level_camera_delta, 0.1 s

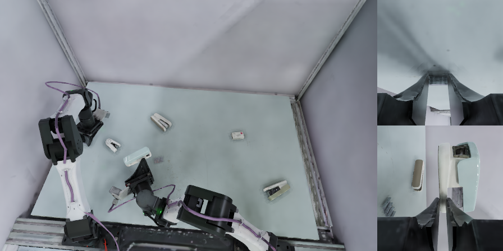R -163 836 365, -45 4 89, -3 -100 2, 9. L -441 925 503, -8 98 -15, 91 1 -42, 23. Camera 938, 2 84 54, 100 -2 0

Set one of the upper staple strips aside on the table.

R500495499501501504491 L502503501500500498477
